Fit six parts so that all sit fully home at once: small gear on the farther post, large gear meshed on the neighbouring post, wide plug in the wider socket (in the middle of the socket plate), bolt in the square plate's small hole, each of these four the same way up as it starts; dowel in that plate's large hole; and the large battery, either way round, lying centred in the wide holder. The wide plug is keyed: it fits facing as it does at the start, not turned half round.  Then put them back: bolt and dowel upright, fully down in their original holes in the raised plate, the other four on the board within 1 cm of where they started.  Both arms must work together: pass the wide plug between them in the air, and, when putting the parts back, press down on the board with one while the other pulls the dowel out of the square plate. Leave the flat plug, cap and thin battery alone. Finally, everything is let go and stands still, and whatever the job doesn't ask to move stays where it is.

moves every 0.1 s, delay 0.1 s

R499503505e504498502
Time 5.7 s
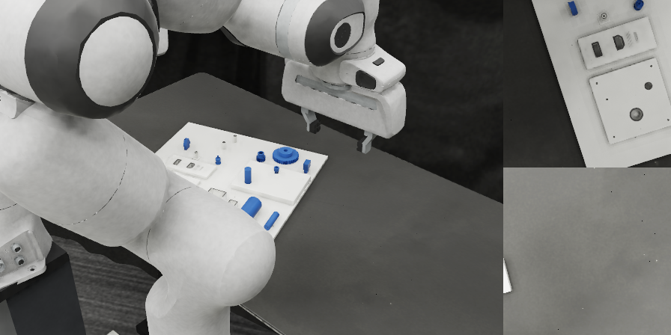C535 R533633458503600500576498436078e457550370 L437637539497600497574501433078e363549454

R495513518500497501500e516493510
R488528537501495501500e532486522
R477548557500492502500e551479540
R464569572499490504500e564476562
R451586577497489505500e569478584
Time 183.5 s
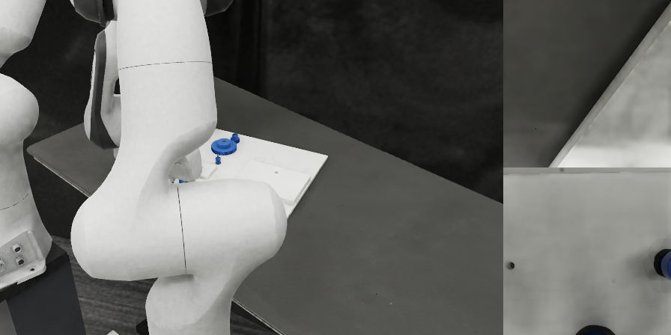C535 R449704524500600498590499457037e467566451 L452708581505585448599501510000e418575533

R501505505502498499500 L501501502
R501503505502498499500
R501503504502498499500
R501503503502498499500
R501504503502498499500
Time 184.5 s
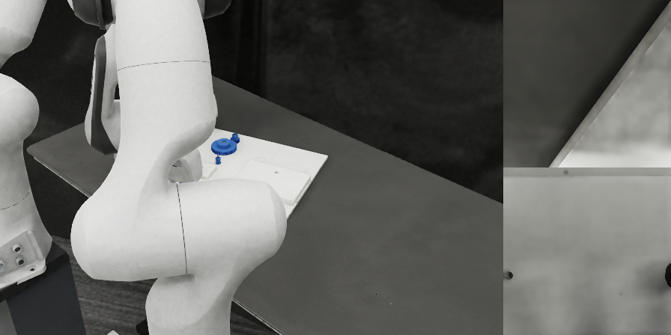C535 R449705525501600500591499458037e466568453 L453708582506585448600499510000e418576534

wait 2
L499501500
L499503500
L499505500
L499507500
L499509500
L499510500
L499512500
L499513500
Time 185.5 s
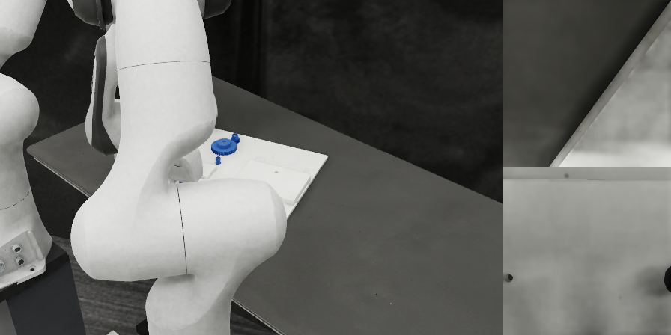C535 R449705525501600500591499459037e466568453 L453708582506585448600499510000e418576534

L499513500
L499513500
L499514500
L499515500
L499515500
L499516500
L499516500
L499516500
L499517500
L499517500
L499517500
L499517500
L499517500
R500499499500500500463 L499517500
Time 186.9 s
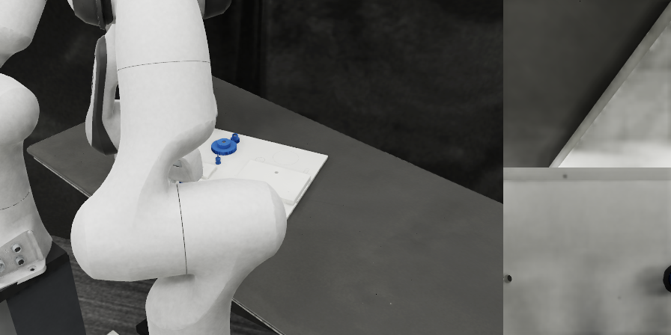C535 R449705525501600500591499458037e466567453 L453708582506585447600499510000e418576534

R500499499500500500463 L499518500
R500499499500500500480 L499518500
R500499499500500500485 L499518500
R500499499500500500485 L499518500
R500499499500500500485 L499518500
L499518500
L499518500
L499518500
L499518500
L499518500
L499518500
L499518500
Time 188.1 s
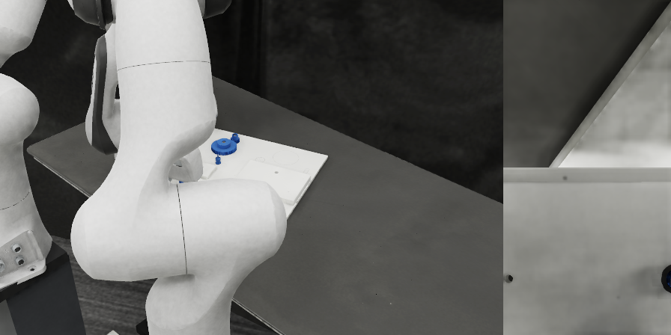C535 R449705525501600500591499458015e466567452 L453708582506585447600499510000e418576534

L499518500
R500498499 L499518500
R500494499 L499518500
R500490499 L499518500
R500487499 L499518500
R500477499 L499518500
R500468499 L499518500
R507463501 L500518500
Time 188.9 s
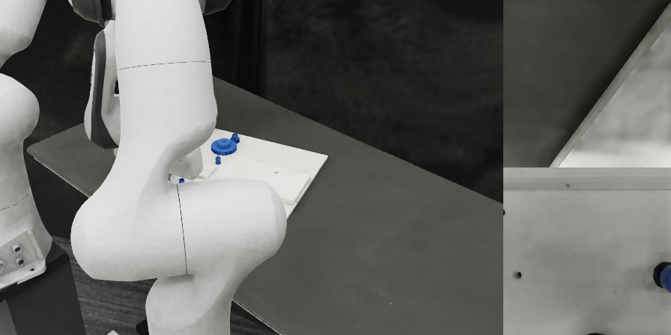C535 R449700525501600501591499458015e467564449 L453708582506585447600499510000e418576534

R515462502498500500490 L499518500
R529473503497500501490 L499518500
R539484504496499501490 L499518500
R541494505496498501490 L499518500
R543500506496498502490 L499518500
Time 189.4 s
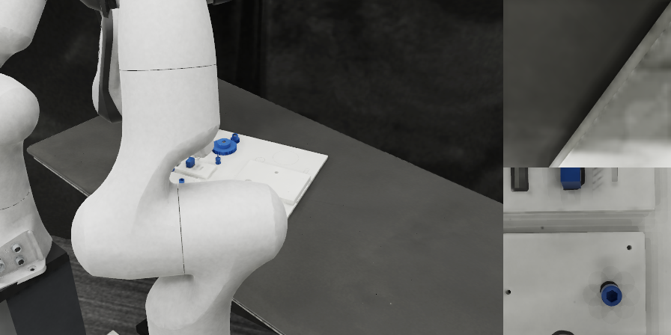C535 R458689527502600499590498457015e471559444 L453708582506585447600499510000e418576534

R542501508495498502490 L499518500
R538500510496498503490 L499518500
R539499513496498503490 L499518500
R540499515496498503490 L499518500
R538500515496498503490 L499518500
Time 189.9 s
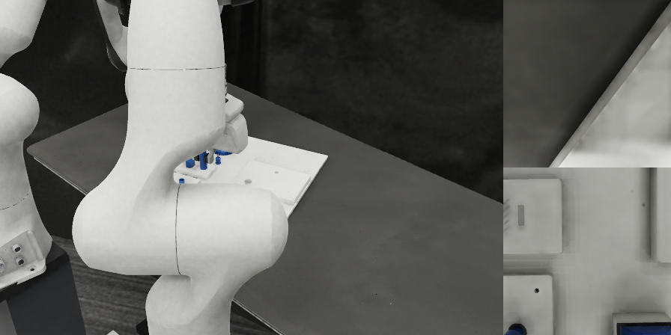C535 R475688528502600494590495457015e477559444 L453708582506585447600499510000e418576534

R536501516496498503490 L499518500
R531503516496498504490 L499518500
R526505516497498504490 L499518500
R521507515497499504490 L499518500
R516508514498499504490 L499518500
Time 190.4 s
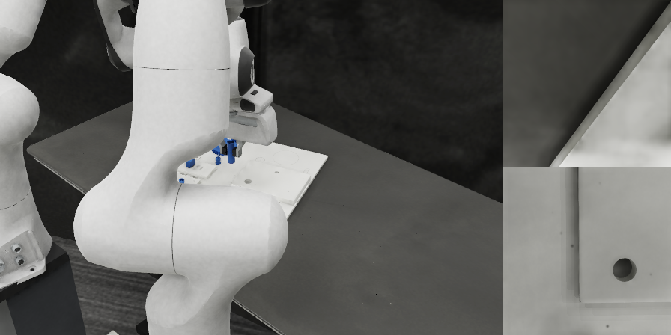C535 R490686530503600491590494458015e482559444 L453708582506585447600499510000e418576534

R509509513498499504490 L499518500
R507508513498498504490 L499518500
R506508512498498504490 L499518500
R507507512498498504490 L499518500
R508507512499499504490 L499518500
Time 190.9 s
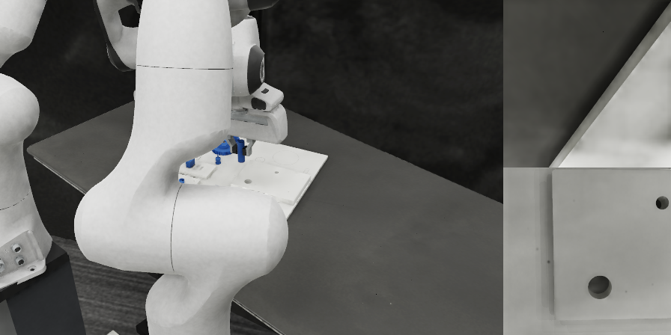C535 R494686531503599489590493458015e483560446 L453708582506585447600499510000e418576534

R509507512499499504490 L499518500
R508507512499499504490 L499518500
R505507511498499504490 L499518500
R502507511499498504490 L499518500
R499507510499498504490 L499517500
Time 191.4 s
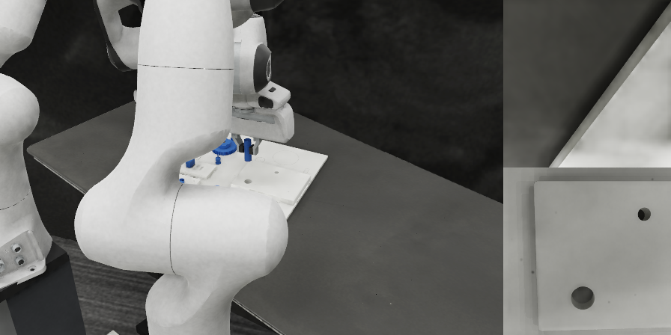C535 R497686531503599489590493457015e484561446 L453708582506585447600499510000e418576534

R498508510499498504490 L499517500
R498508510499499504490 L499517500
R498508510499499504490 L499518500
R498507509499499503490 L499518500
R499505507 L499518500
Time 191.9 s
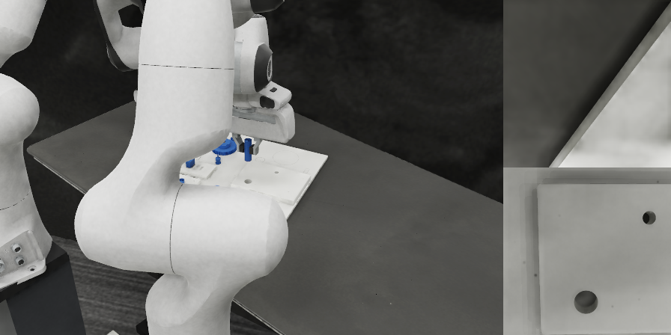C535 R497687533501599488591494458015e484562447 L453708582506585447600499510000e418576534

R499503504 L499518500
R498500501 L500517500
R498498499 L499517500
R499497498 L499518500
R500497498 L499518500
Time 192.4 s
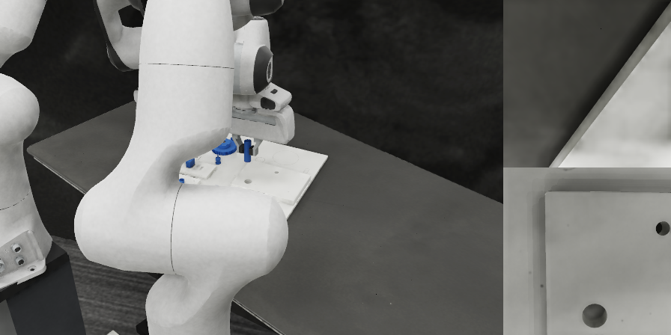C535 R497689534500599487591495459015e484564449 L453708582506585447600499510000e418576534

R501497498 L499518500
R501497498 L499518500
R500497498 L499518500
R499497498 L499518500
R499497498 L499518500
R499498498 L499518500
R499499498 L499518500
R499500497 L499518500
R499501497 L499518500
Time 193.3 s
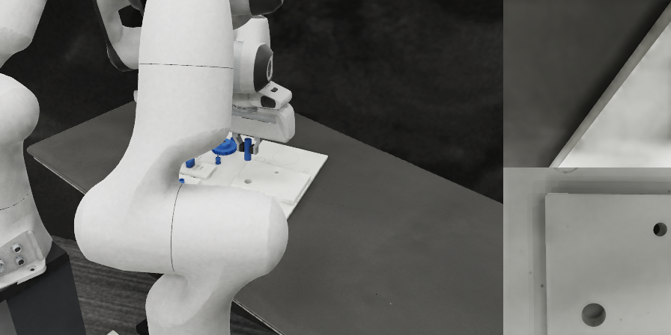C535 R497688534500599487591495459015e484563449 L453708582506585447600499510000e418576534

R499501497 L499518500
R499500498 L499518500
L499518500
L499518500
L499518500
L499518500
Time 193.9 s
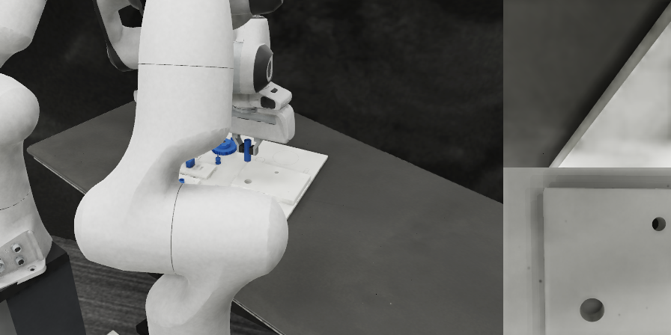C535 R497688534500599487591495459015e484563449 L453708582506585447600499510000e418576534

L499518500
L499518500
R500506501 L499518500
R500512501 L499518500
R501517501 L499518500
R501521502 L499518500
R501524504501500501490 L499518500
R501526505 L499518500
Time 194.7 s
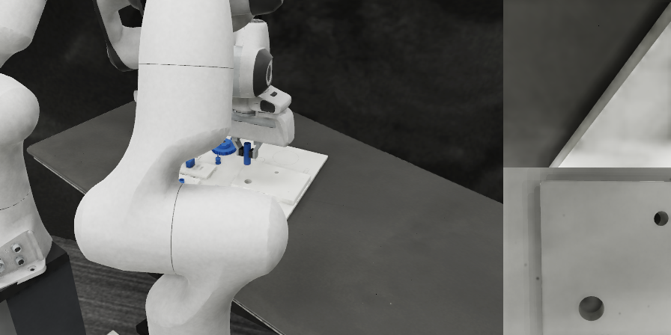C535 R497690533500599487591495459015e484563449 L453708582506585447600499510000e418576534

R501524505 L499518500
R502521505 L499518500
R502518506 L499518500
R502516506 L499518500
R502516507 L499518500
